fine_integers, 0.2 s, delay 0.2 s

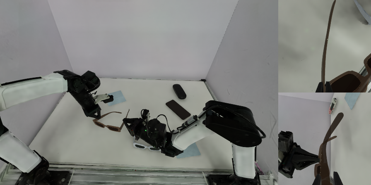R 224 71 140, 61 78 -12, 3 -17 -98, 15. L 247 211 146, 4 -27 -96, -83 -55 12, 3. Camera -172 9 674, 75 0 -66, 2 -100 2
22433,7137,13958,-16665,4589,-5916,1455,24708,21129,14629,25741,-13512,2441,283

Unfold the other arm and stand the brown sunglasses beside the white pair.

23136,5977,14117,-15650,7078,-7836,858,27636,21658,15112,27753,-9187,2565,0
